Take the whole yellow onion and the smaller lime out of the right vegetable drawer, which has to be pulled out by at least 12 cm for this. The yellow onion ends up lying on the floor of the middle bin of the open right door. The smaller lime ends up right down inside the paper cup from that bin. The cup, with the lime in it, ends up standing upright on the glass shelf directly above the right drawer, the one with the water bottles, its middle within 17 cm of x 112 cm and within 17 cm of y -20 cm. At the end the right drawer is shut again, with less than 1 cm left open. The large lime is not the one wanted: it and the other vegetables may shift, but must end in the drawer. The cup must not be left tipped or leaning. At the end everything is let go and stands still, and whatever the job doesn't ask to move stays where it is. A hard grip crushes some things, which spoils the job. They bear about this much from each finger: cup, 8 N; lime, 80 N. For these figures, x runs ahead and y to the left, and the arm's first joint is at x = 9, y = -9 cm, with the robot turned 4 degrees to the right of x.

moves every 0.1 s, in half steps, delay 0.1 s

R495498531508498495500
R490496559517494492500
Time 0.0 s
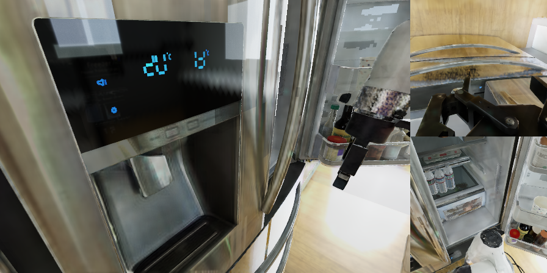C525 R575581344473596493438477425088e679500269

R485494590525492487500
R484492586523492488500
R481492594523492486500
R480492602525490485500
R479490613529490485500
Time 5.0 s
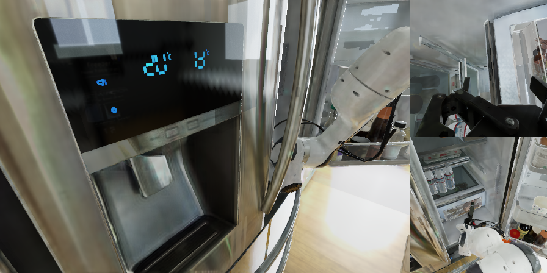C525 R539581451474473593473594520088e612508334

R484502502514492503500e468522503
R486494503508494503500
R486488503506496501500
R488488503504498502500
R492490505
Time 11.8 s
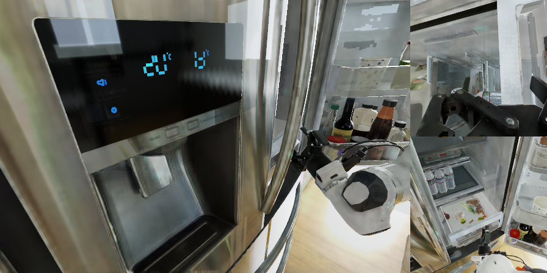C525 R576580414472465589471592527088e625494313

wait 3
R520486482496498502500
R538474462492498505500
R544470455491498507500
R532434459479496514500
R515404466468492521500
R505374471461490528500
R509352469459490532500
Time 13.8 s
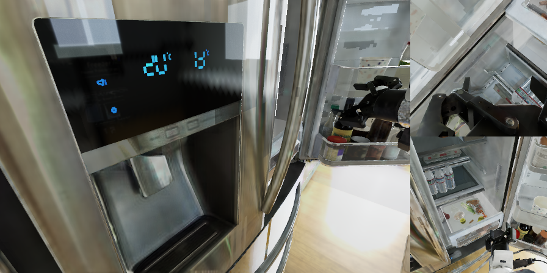C525 R601541396475512596431567474088e687515251

R592432499473516529500e357520392
R588424515477520528500
R583424524477522528500e495526474
R575428531475522533500e553522509
R571430531473522533500
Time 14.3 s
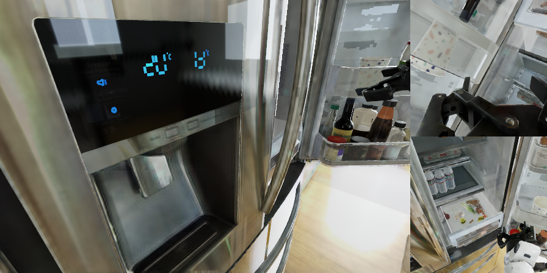C525 R617530397485526595414544474088e673519237

R564428536473520533500
R560424540473520533500
R561422548475522533500
R564420554475524533500
R564422560473526531500
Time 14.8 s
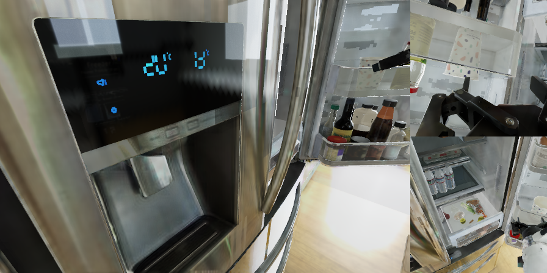C525 R630519402492540591403517484088e683520242

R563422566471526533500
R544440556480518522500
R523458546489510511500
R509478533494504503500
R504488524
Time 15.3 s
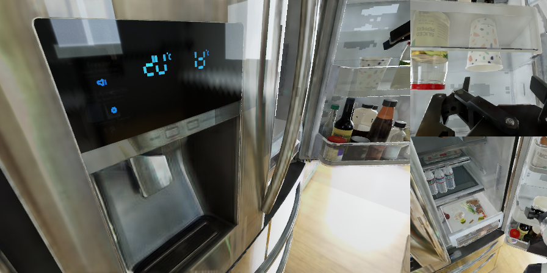C525 R638510408495550586400499495088e684514248

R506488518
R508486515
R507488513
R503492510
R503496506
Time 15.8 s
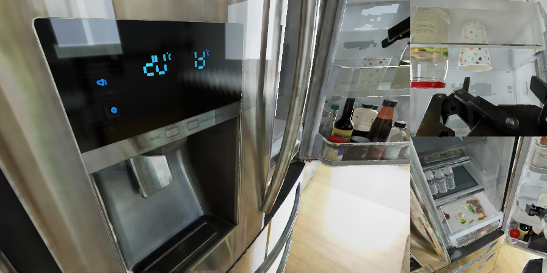C525 R639509410496551586400498496088e683513250

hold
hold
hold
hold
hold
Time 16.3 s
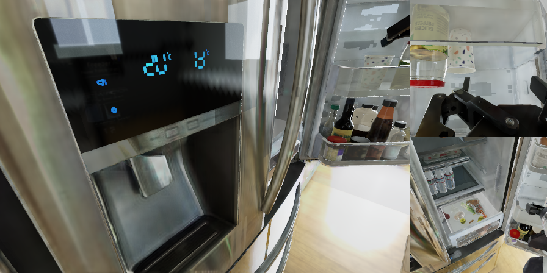C525 R639508410496551586400499496088e684512252

R502500498504476459500
R502500498504452419500
R502500498507434389500
R500498496506424377500
R499496494507418371500
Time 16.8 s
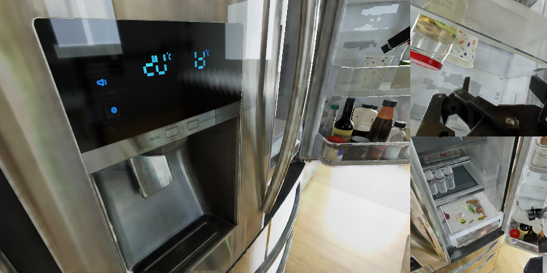C525 R639509411497552585411537474088e687513254

R499494492507416367500
R501494492509416366500
R501494492509416366500
R501494494509416366500
R499494494509416366500
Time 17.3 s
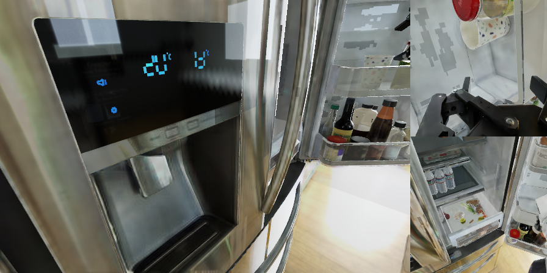C525 R639509411497553585491584447088e698517261

R499494494509416366500
R499494494509416368500
R498500502507444393500
R497504510508472417500
R496510517510496435500
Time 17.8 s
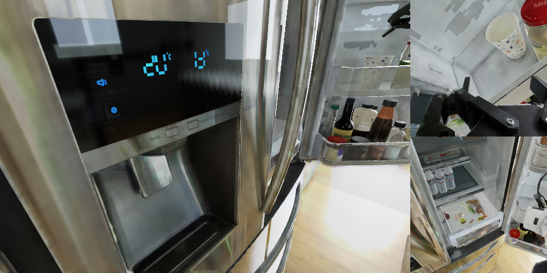C525 R639509412500552585578553467088e704520267

R492516521510508443500e445444491
R491520527511514445500
R497522532509518445500
R506526540507524447500
R511528545505526449500
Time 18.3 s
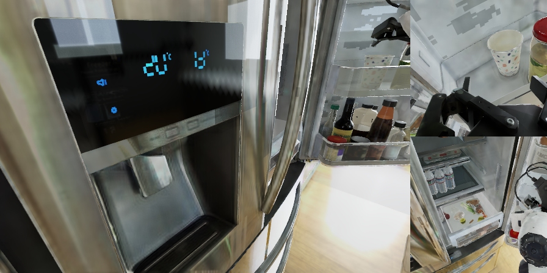C525 R638512416519546587590527466088e698513269

R513528553503530453500
R518528559504532455500
R520524564502534462500
R521520568501536468500
R523514568498536482500
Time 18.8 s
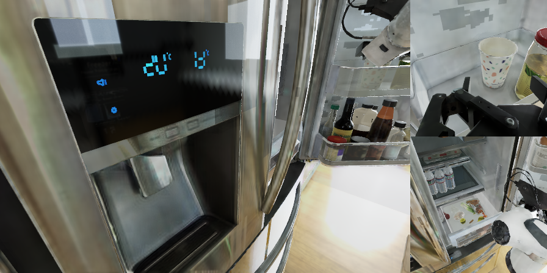C525 R642519425548537579586497449088e682500276

R525510568497536492500
R517502551500528500500
R519504544499526510500
R520504538498524518500
R521506534498524520500
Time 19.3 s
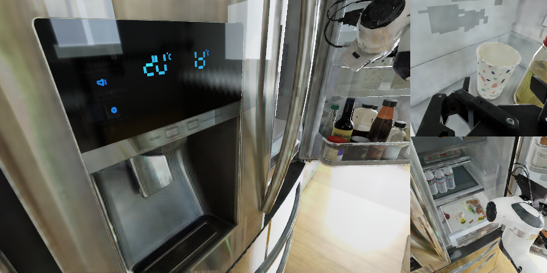C525 R646521433561537570577492437088e670493285

R517504526500518518500
R513504525500516516500
R510506521500516516500
R512506519500516516500
R512506521500516516500
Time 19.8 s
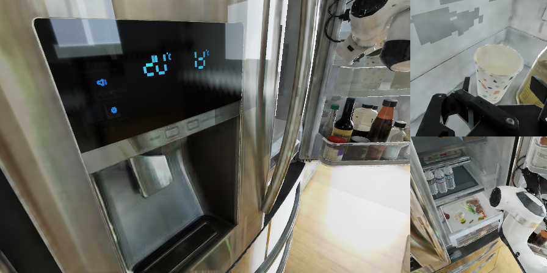C525 R649521437564544563571495430088e665491290

R514504523500516516500
R519500528500518516500
R500500500500500500500
R500500500
R497500494
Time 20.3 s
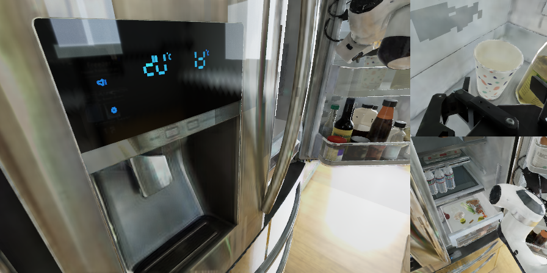C525 R648522436564547561571495429088e665491290

R497500494
R497500494
R498500496
R498500496
R504500496505500506500
R510502497505498510500
R516504498507498511500
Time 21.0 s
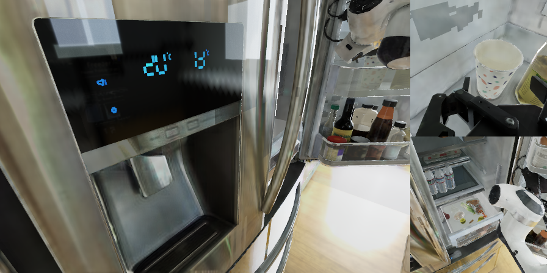C525 R648522436564547561571495429088e665491290

R522506500508496515500
R518508500507494513500
R512510501505494512500
R506510499505494508500
R502510500505496506500
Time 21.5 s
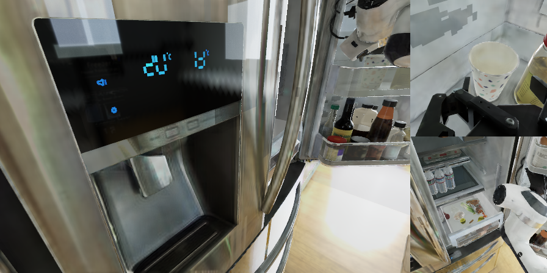C525 R650521435562548561571499429088e667492289

R500508502505496506500
R500508504505496506500
R502506502504496504500
R504504502
R504502500
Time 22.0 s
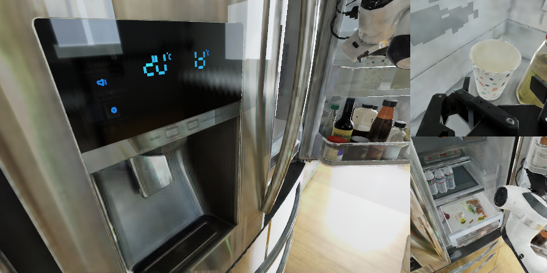C525 R650523436560549563572501431088e668492288

hold
hold
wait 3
R503502512498502500500
R508504523496504500500
R513508533496506500500
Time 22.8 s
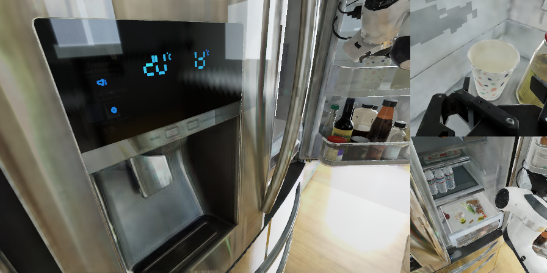C525 R651523435560549564572502431088e669492288

R514508543494506501500
R513506545494508501500
R510506543494510501500
R510506539494510503500
R508508535494510505500
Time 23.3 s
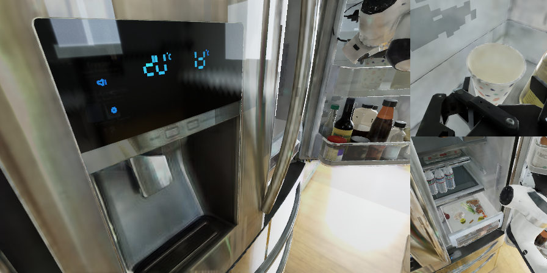C525 R655525440561549562570501429088e666491291

R503506528494510505500
R501504526494508503500
R499504526496506502500
R496502524496504502500
R499504526496502504500
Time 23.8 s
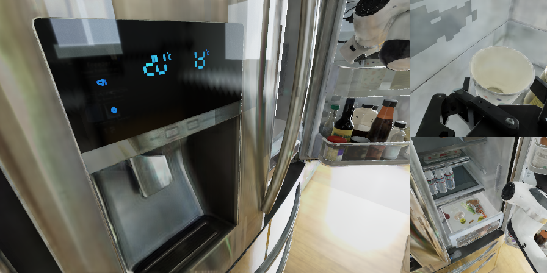C525 R657526443563550559568501427088e663491294

R499504526496502504500
R500504524496502504500
R500504518496504502500
R499502514494504503500
R497502512494504503500
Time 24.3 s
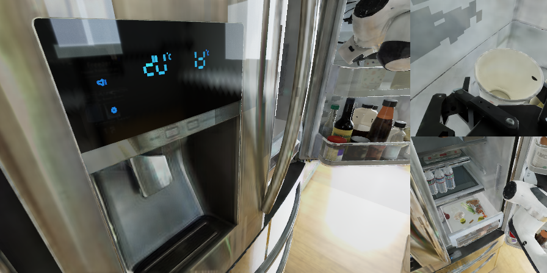C525 R657527446563550559568502427088e662490295

R499500510494504503500
R497500510
R499500508
R499498506
hold
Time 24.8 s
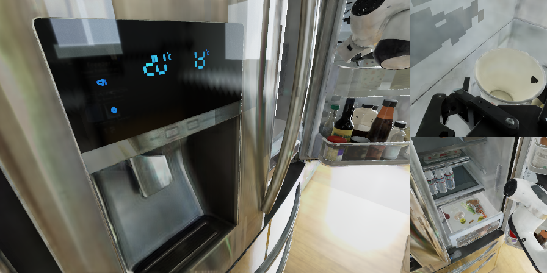C525 R657527447563552557567501426088e660490297

hold
R498498496
R497500494
R497500494
R497500494
R499500494
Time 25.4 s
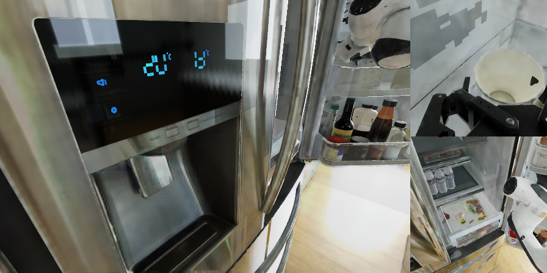C525 R657527448563553557567500426088e659490298

R499500494
R502500496
R502500496
R502500496502500500492
R500500496502500500492
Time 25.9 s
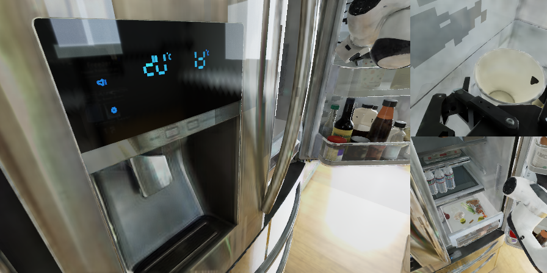C525 R657527448563553557567500426088e659490298

R500500496502498500493
hold
hold
hold
hold
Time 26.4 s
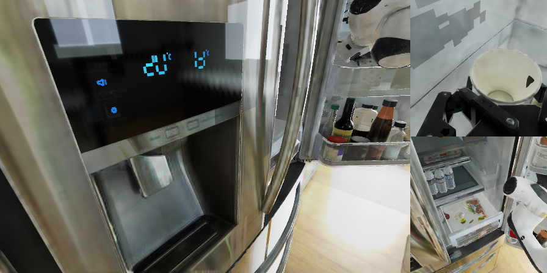C525 R657527447563553557567500426080e659490298

hold
hold
hold
R505488510504496498500
R510480515508494495500
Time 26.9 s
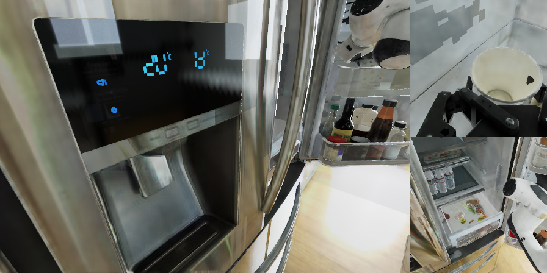C525 R657527447563552557567500426080e660490297

R506474516510488495500
R501472512510484495500
R490474501511480493500
R483474492511476493500
R474476482513474493500
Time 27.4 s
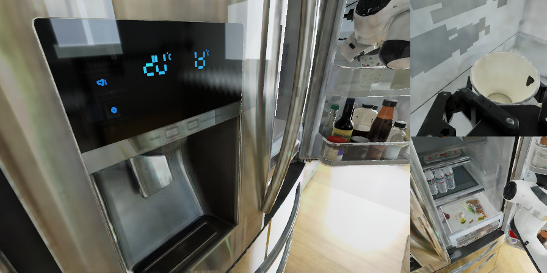C525 R656521448561545565573500431080e663491295

R467478475513472493500
R463480470517470490500
R462482464521466490500
R450484459525460485500
R449488453527460487500
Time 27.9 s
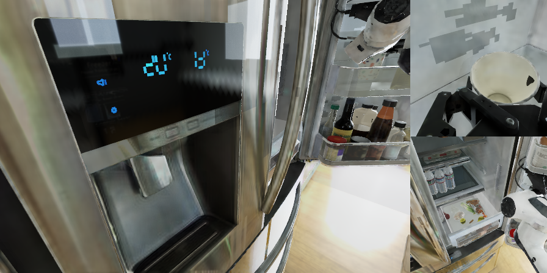C525 R649516445551533580584501446080e671493287

R459484452525462487500
R467480453523462490500
R480466458519464492500
R488456463516466494500
R501446470512468499500
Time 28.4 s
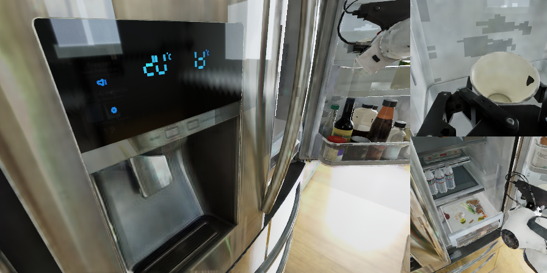C525 R639511437531515594595501469080e681499276

R510440477506468499500
R516434482504468498500
R519430486502470496500
R515424488504470496500e522522484
R511424491504470496500
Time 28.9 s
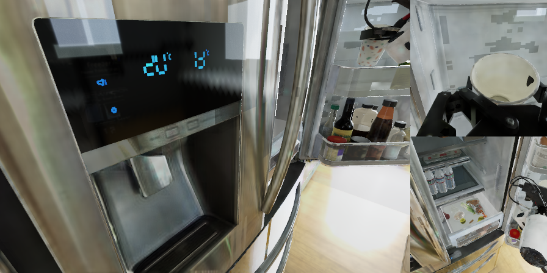C525 R638501432510510599599502489080e689506269

R497432486502472498500
R488440483500476498500
R467456473498480498500
R448468465498482498500
R455480472498488498500
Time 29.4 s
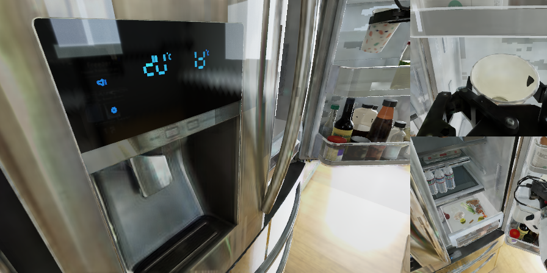C525 R635490426493507600600502506080e693510266

R446492465496490498500
R442500460496492498500
R448502463496492498500
R445502457496494496500
R445504455494494497500
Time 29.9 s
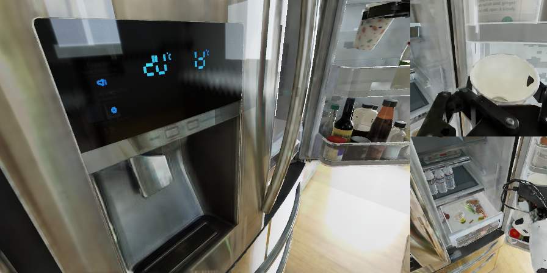C525 R622488418485507599599502515080e693511264

R452504463494496499500
R448506461494496499500
R442508464494496499500
R453508473494498499500
R443510476494498499500
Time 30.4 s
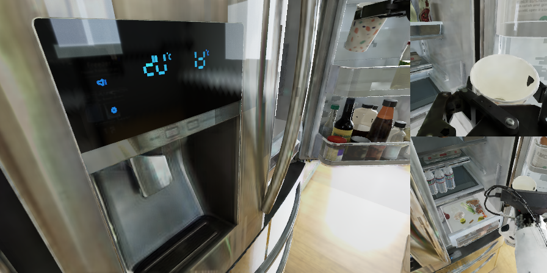C525 R610488409479507598598501521080e693512262

R436514480494496499500
R449512489492498501500
R440520500492498501500
R433524509490498501500
R420534524490500501500
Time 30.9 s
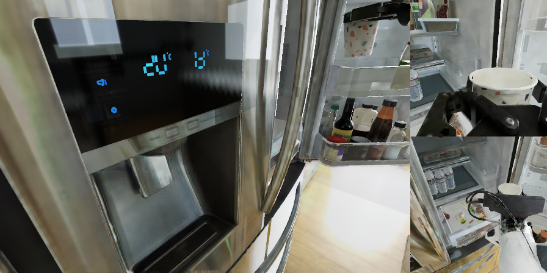C525 R599490403475508596597499525080e693512262

R411540537490500501500
R430530541492502501500
R433528557494504499500
R434524567494504501500
R438522568496504500500
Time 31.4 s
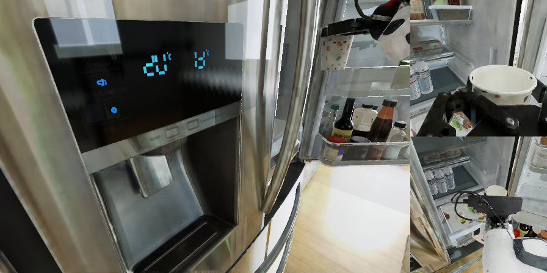C525 R586499405473513595596501528080e688506268

R433526577496506500500
R430530583496506498500
R430532587494506499500
R429534592494506499500
R427536594494506499500
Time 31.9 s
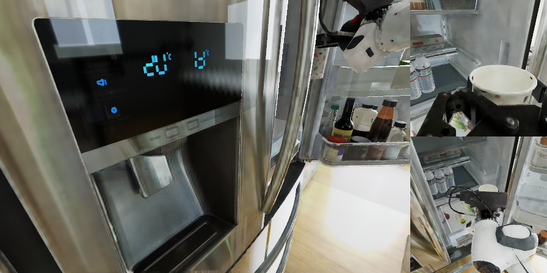C525 R576506413473515595596501527080e678498277

R429536594496504500500
R429538596496504500500
R429540596496504500500
R429540594496504498500
R427540594496504498500
